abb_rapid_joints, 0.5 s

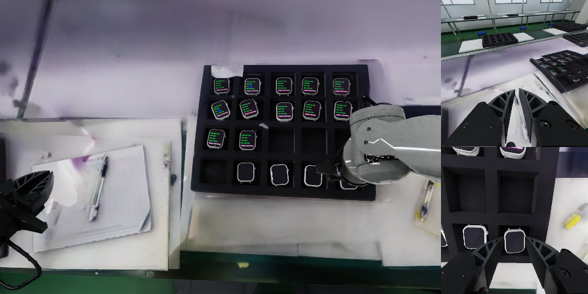R joints -13 -41 -27 -112 146 17 -60, 284 -156 27, 0 0 -100, 3 -100 0, 37. L joints 135 -73 -150 -121 -14 27 -68, 255 416 195, 76 -30 -58, -37 -93 0, 17. Camera 137 -2 846, 26 14 -96, 3 -99 -14
T_ROB_R: MoveAbsJ [-13.1,-40.9,-27.3,-112.5,145.8,17.2,-59.7], vmax, fine, tool0;
T_ROB_R: g_MoveTo 37.5;
T_ROB_L: MoveAbsJ [135.2,-73.2,-149.9,-120.8,-14.4,27.4,-67.5], vmax, fine, tool0;
T_ROB_L: g_MoveTo 17.0;

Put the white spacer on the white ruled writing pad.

T_ROB_R: MoveAbsJ [-9.2,-38.4,-25.8,-116.6,149.6,18.4,-63.2], vmax, fine, tool0;
T_ROB_R: g_MoveTo 29.6;
T_ROB_L: g_MoveTo 16.9;
